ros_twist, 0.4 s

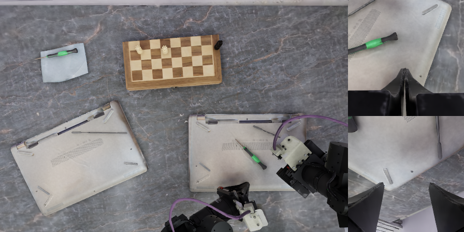R 288 -354 70, 12 4 -99, 76 -65 6, 67. L 234 -204 54, 39 -85 -34, -91 -42 0, 0. Camera 457 5 739, -3 0 -100, 0 -100 0

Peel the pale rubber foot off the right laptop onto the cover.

right_twist: {linear: {x: -0.016, y: 0.009, z: -0.026}, angular: {x: 0.01, y: 0.03, z: 0.06}}
right_gripper: {position: 0.067}
left_twist: {linear: {x: 0.000, y: 0.000, z: 0.000}, angular: {x: 0.00, y: 0.00, z: 0.00}}
left_gripper: {position: 0.000}
